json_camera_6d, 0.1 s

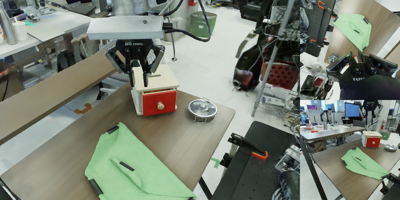R -26 -47 572, 9 80 59, -99 0 15, 29. Camera 528, 0 -80 -60
{"arm": {"position": [-0.026, -0.047, 0.572], "rotation": [-0.123, 0.594, -0.795, -0.988, -0.002, 0.151], "gripper": 0.029}}

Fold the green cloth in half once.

{"arm": {"position": [-0.065, -0.031, 0.606], "rotation": [-0.290, 0.582, -0.760, -0.955, -0.119, 0.273], "gripper": 0.029}}
